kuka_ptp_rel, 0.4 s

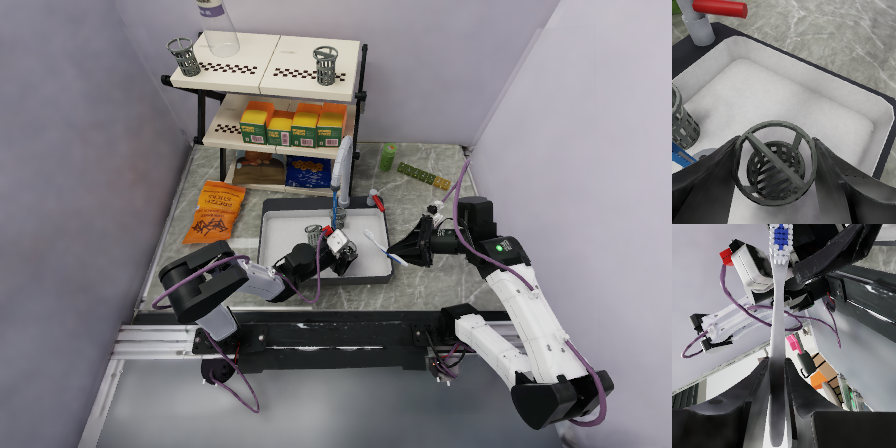R joints 10 48 48 -46 -53 65, 149 -123 260, 27 86 -43, -34 -33 -88, 13. L joints -56 95 24 62 1 1, 234 -34 101, 56 -82 -13, -83 -56 0, 57. Camera -131 33 864, 51 -3 -86, -3 -100 2

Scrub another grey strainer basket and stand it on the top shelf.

R: PTP_REL {A1 0.62, A2 0.10, A3 -0.30, A4 0.66, A5 0.49, A6 0.69}
R: GRIP(0.0)
L: PTP_REL {A1 15.64, A2 -11.94, A3 5.14, A4 -17.87, A5 12.35, A6 -17.81}
L: GRIP(15.9)
